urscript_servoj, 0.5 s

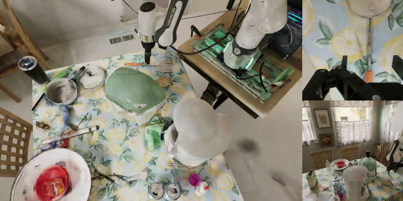R joints -47 28 0 -137 -1 167 0, 329 -351 62, 0 0 -100, 71 70 0, 74. Camera 808 215 962, -30 -34 -89, -76 65 1
servoj([-0.8229, 0.4961, 0.0015, -2.3980, -0.0101, 2.9114, -0.0013])
rq_move(40)

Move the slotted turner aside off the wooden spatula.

servoj([-0.8102, 0.5575, 0.0015, -2.3826, -0.0232, 2.9599, -0.0042])
rq_move(172)
